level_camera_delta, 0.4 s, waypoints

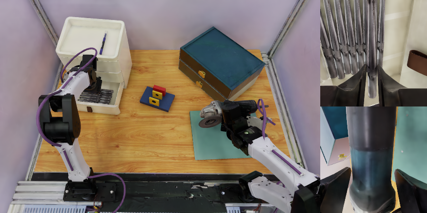R 265 826 462, 29 57 77, 0 81 -59, 71. L -308 889 611, -30 88 37, 12 -35 93, 14. Camera 971, -1 86 50, 100 1 0

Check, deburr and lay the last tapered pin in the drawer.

R495486510508500505459 L483530483490498506486
